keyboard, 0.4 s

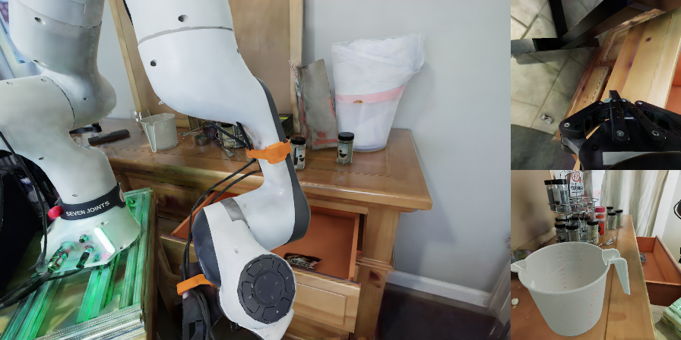R -103 512 378, -27 78 56, -8 -60 79, 0. Camera 348, -4 45 89, 100 9 0

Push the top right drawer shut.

> d12 f4 w27
